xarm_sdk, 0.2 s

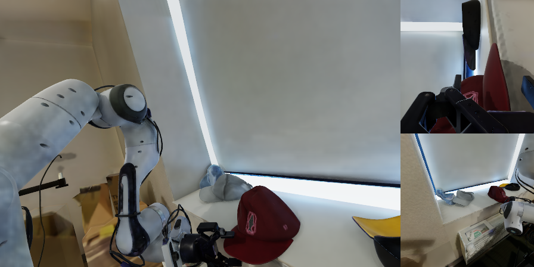R 414 -198 14, 29 -96 1, 0 -1 -100, 73. Camera 43 -472 340, 78 62 2, 61 -76 -25
arm.set_servo_cartesian([413.6, -198.3, 13.8, -89.4, -0.4, -163.2])
arm.set_gripper_position(713)

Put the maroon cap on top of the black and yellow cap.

arm.set_servo_cartesian([415.5, -202.4, 9.8, -89.8, 0.0, -163.7])
arm.set_gripper_position(315)
